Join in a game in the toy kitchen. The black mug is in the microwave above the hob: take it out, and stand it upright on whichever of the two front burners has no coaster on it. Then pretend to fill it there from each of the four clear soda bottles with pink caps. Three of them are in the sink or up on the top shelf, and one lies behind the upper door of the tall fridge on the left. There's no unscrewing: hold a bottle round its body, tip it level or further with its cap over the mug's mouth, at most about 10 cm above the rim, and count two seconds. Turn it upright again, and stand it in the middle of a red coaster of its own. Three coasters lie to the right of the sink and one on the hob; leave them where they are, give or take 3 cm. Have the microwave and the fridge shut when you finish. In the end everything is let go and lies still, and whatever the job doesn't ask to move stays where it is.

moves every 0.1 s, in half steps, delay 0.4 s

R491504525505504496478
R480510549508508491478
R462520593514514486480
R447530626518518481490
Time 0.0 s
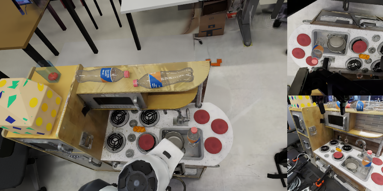C558 R482672279503598521400503499084e441573158

R441538650517518482500
R439544664516518484500
R449542675512516489500
R455540684510514492500
R457540688505510496500
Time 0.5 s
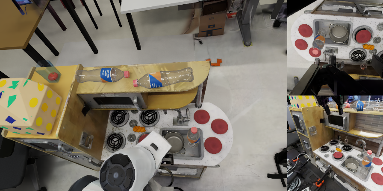C558 R475674293512595530401511506062e440571168

R459540691503508499500
R460540687504504505500
R460538683505502511500
R466532660505498518500
R466526641504496522500
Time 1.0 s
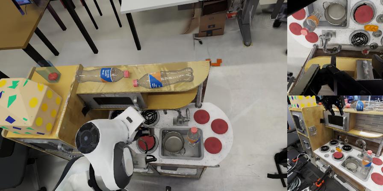C558 R462681322519592534402516513062e442571194

R472518611504496522500
R480510588507494519500
R492504559504494512500
R497498537503494507500
R500496522502496504500
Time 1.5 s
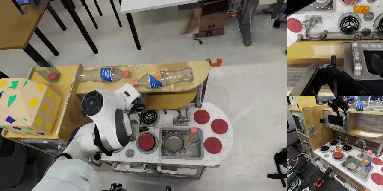C558 R455687347510593536401506514062e445578216

R500494514
R498494511
R498494511
R501494510
R501498506
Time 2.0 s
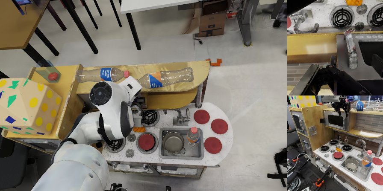C558 R454688353506592538401501513062e447581222

hold
hold
hold
hold
hold
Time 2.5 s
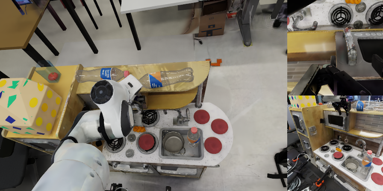C558 R454687354504592538401500511062e448582223

hold
R500518507
R498536513
R498554521
R498564528
R499562531
R501556532
R503536524
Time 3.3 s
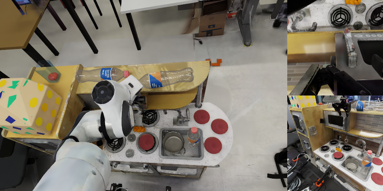C558 R453691355504593538401499511062e448583225

R505518518
R505504511
R506496506503502495500
R504496505503502495460
R505498503503502495460
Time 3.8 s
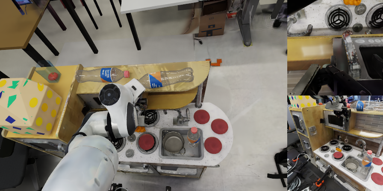C558 R453701358502593537401498510062e450587231

R503500502502502497460
R503500499501502498460
R501502498500502500460
R501502498500502500469
R501502498500500500478
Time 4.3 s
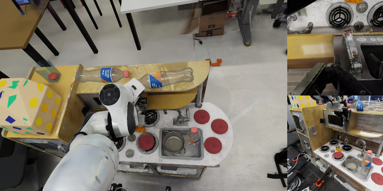C558 R453700360503592539401500510041e449588232

R497502498500500500482
R497502498500500500482
R497502498500500500482
R492500473500510500490
R484500448497520501490
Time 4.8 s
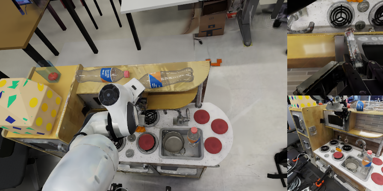C558 R454700360504592539401500511018e448588231

R471500413496534502490
R459500384496542502490
R444500367495548504490
R433500359495550504490
R422500361497552505490
R412500365496552507490
R401500371496550507490
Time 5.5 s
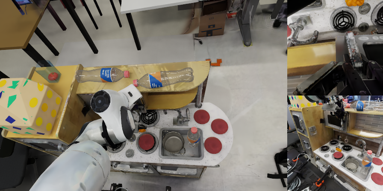C558 R451700350513592537404501530018e444584226

R393500379497550505490
R386500390497548505490
R380500399499548504490
R378500412499544504490
R378500424501542503490
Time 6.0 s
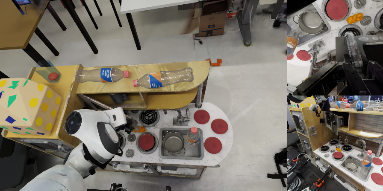C558 R440700329523593529420501560018e438577214

R381500437501538503490
R381500447501536503490
R388500459499534504490
R395500466498532503490
R413500478498526503490
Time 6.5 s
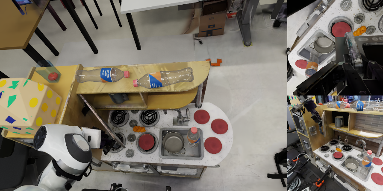C558 R423700313531593521444501583018e434574207

R430498487496520502490
R453498495496512502490
R468498501496506502490
R478498504
R482498505
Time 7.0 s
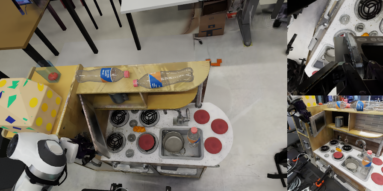C558 R407700305534593516461498592019e430574206

R482498505
R482498505
R484498506
R488498507
R493498507
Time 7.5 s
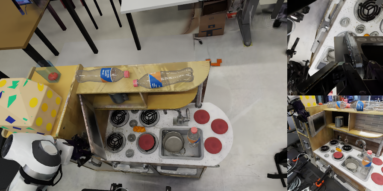C558 R405700305534593515464498593019e429575206

R494498508
R494498508
R477496502497498505536
R460494495496498509536
R457480493496500517540
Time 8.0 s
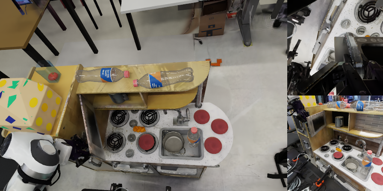C558 R404700304534593514465499594019e428575207

R466472487496502521532
R491450489497504527524
R511428491499504531515
R532404495503508538507
R544392498506510545500
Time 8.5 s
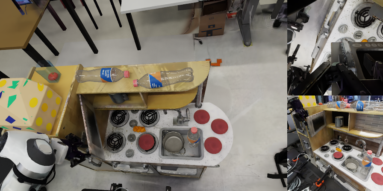C558 R397699305528595513467497594045e429574206

R552396501508514549500
R557408502510516550500
R560430511510520550500
R560448521510524550500
R560472533511526548500
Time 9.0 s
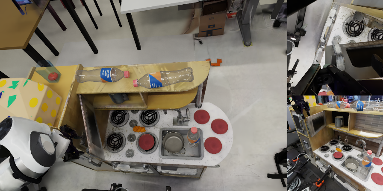C558 R398683309506599513477489597060e434572199

R561492543512528544500
R562516555511532541500
R562536565509534537500
R563560578509534533500
R564576588507536529500
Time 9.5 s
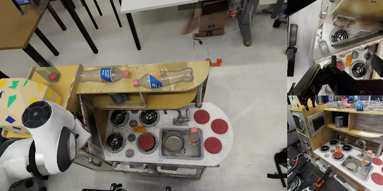C558 R407672317477595521500478598060e439571193

R564584595508536527500
R565588601507538526500
R568590608510544528500
R572592613511548531500
R571590607513554535500
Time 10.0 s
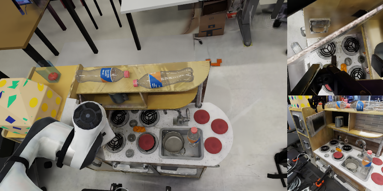C558 R417679331462586534529476593060e438573203

R568586603514556536500
R563576590514558536500
R559564578516558537500
R553550562516556534500
R547540548515554532500
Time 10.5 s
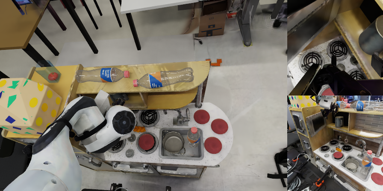C558 R427695349457573553562481576060e436581222

R540528534514546526500
R533518522512540522500
R526510512509530516500
R523506506507522512500
R519502501504512508500
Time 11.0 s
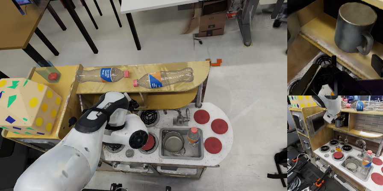C558 R434705361464558573588494548060e436589234

R517500497503506502500
R518500495
R516500494
R516500494
R513500494
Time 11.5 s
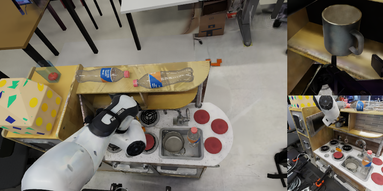C558 R436706363469552580593501535060e436592236

R507502493
R502502494
R497502493
R496500492
R496500495
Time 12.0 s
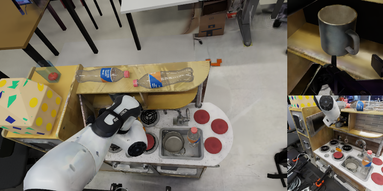C558 R438706363471552580594500534060e437592236

R498498496
R499496497
R501496498
R501496498
R501496498
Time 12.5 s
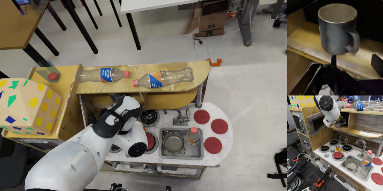C558 R438707363471552580594500535060e437592236

R501496498
R501496498
R501496498
R501496498
R501496498
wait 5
R494510516500504500500
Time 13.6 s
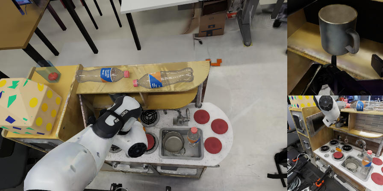C558 R438706362471552580594500535060e437591236

R488518528500506500500
R481526543500508500500
R478536555498508499500
R478544562497506498500
R481552564496504495500
R483552561496504495500
R486550558495504497500
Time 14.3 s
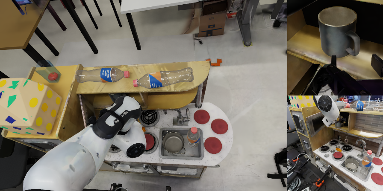C558 R436706365472550582595501532060e437593237

R480542537495502497500
R475534519495500497500
R471526504495498497500
R468520498495498497500
R467518492497496498500
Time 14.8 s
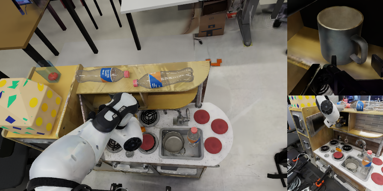C558 R433711372472550582595500532060e435598242

R466516487497496498500
R473516489
R479512491
R486510496
R491508496
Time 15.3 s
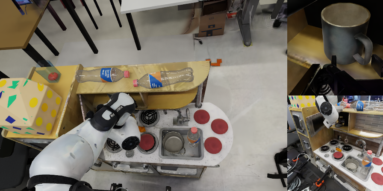C558 R429713371470550581594500534060e434599243

R489508498497500498460
R489508498497500498460
R489508498497500498460
R494508498497500498460
R497506501498500499461
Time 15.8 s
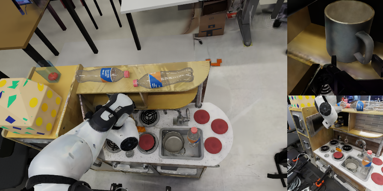C558 R427713371470551581594500535058e433599243

R501504503498500499470
R502502504500500500480
R504502505500500500484
R504502505500500500484
R504502505500500500484
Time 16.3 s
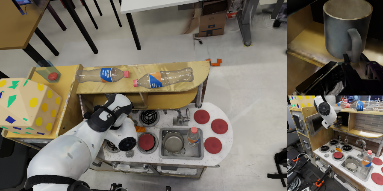C558 R426714370470552580593500536016e433599243

R504502505
R504502505
R504502505
R502502504
R502502504
R503502502
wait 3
